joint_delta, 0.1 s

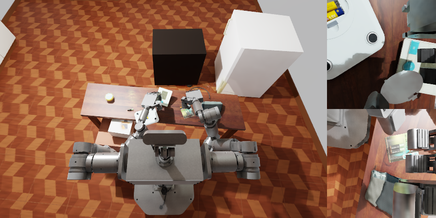R joints -73 112 -146 130 130 105 8, 423 -188 196, -26 0 -97, -85 47 23, 15, tips -60 -78 126, -61 -97 121, -37 -113 121, -6 -90 64. L joints -95 -101 -56 82 -110 20 -78, 501 36 79, -11 -46 -88, 97 14 -20, 60, tips -58 77 133, -71 149 128, -44 166 129, -11 105 33. Camera -151 7 1247, 46 -1 -89, -1 -100 0

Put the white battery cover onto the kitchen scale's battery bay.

R500500500500500500500501t500500500i500501499m500501499r500500500 L512505554532504610588499t499500500i500500500m500500500r500500500
